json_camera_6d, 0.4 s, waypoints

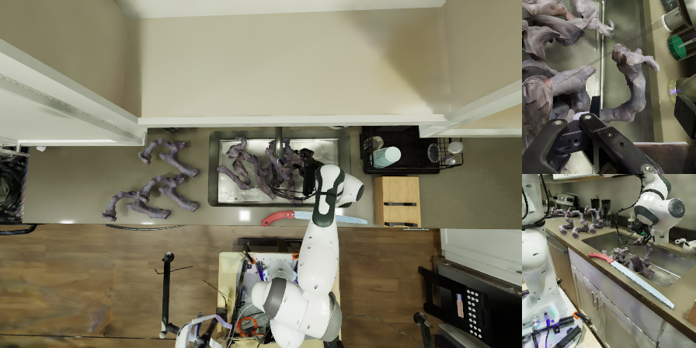R 161 -74 1072, -60 -42 68, -5 -83 -56, 71. Camera 1150, -6 -10 -99
{"arm": {"position": [0.161, -0.074, 1.072], "rotation": [-0.799, 0.366, -0.478, -0.048, -0.830, -0.556], "gripper": 0.071}}

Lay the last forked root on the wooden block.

{"arm": {"position": [0.154, -0.120, 1.122], "rotation": [-0.798, 0.333, -0.503, -0.013, -0.843, -0.537], "gripper": 0.070}}
